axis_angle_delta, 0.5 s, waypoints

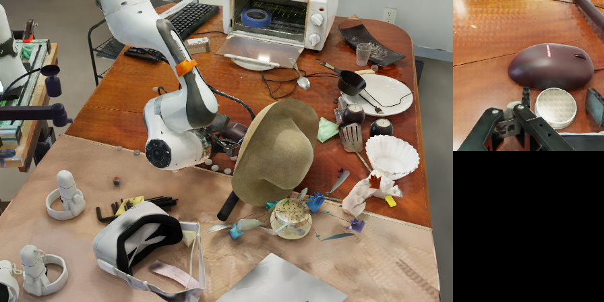R 636 -194 18, 50 71 -50, 82 -57 2, 64. Camera 560 -1400 1009, 5 76 -65, 100 -6 0

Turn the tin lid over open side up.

position: -0.2 0.0 0.1; rotation: 0.26 -0.44 -0.86 0.4; gripper: 6.2
